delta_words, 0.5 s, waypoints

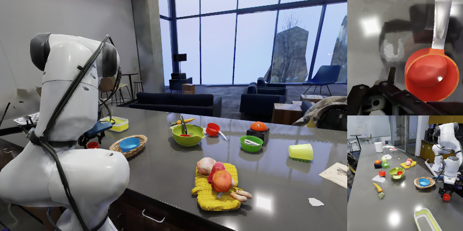R -509 474 888, -17 98 14, -63 0 -77, 84. Camera 504, -2 33 95, 100 6 0

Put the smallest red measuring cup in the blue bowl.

R left 1 down 1 away 2 tipaway 0 open 1
